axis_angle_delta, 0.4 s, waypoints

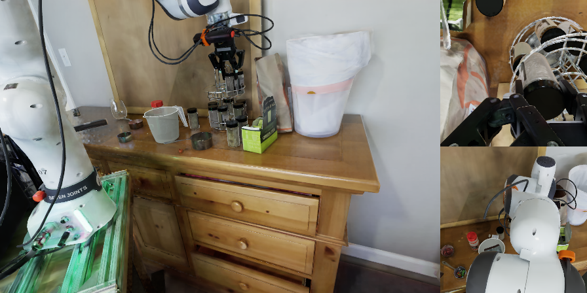R 545 248 222, 13 12 -98, -69 72 0, 44. Camera 238 -591 373, 24 86 -44, 94 -32 -11

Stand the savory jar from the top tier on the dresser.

position: -0.2 -1.4 6.1; rotation: 0.15 0.99 -0.07 0.7; gripper: 0.4
